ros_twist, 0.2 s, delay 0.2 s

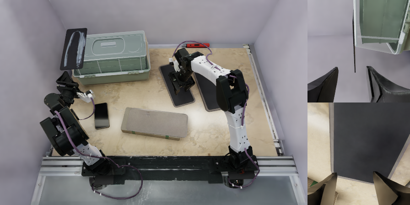R 389 -84 52, 10 23 -97, 41 -90 -17, 60. L 386 461 214, 98 -21 -1, -1 0 -100, 47. Camera -177 51 966, 48 1 -88, -3 -100 -3

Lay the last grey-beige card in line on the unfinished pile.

right_twist: {linear: {x: -0.175, y: -0.061, z: 0.044}, angular: {x: 1.02, y: 0.43, z: -0.48}}
right_gripper: {position: 0.061}
left_twist: {linear: {x: 0.000, y: 0.000, z: 0.000}, angular: {x: 0.00, y: 0.00, z: 0.00}}
left_gripper: {position: 0.048}
